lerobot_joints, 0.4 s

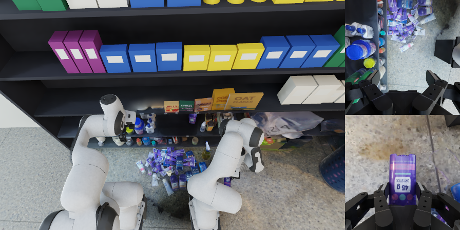R joints -24 59 -22 -118 -146 201 -103, 199 -458 -153, -25 3 -97, 22 98 -2, 48. L joints 1 -42 0 -153 -1 112 44, 334 231 319, 2 -2 -100, -100 -3 -2, 85. Camera -165 -40 1250, 56 0 -83, -1 -100 0
{"right_j1.pos": -23.8, "right_j2.pos": 59.0, "right_j3.pos": -22.2, "right_j4.pos": -118.4, "right_j5.pos": -146.5, "right_j6.pos": 201.0, "right_j7.pos": -103.2, "right_grip.pos": 57, "left_j1.pos": 0.9, "left_j2.pos": -41.6, "left_j3.pos": 0.0, "left_j4.pos": -152.7, "left_j5.pos": -1.0, "left_j6.pos": 112.4, "left_j7.pos": 44.3, "left_grip.pos": 100}

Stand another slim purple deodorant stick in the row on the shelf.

{"right_j1.pos": -21.7, "right_j2.pos": 54.6, "right_j3.pos": -22.5, "right_j4.pos": -123.4, "right_j5.pos": -146.8, "right_j6.pos": 196.9, "right_j7.pos": -101.9, "right_grip.pos": 10, "left_j1.pos": 0.9, "left_j2.pos": -41.6, "left_j3.pos": 0.0, "left_j4.pos": -152.7, "left_j5.pos": -1.0, "left_j6.pos": 112.4, "left_j7.pos": 44.3, "left_grip.pos": 100}
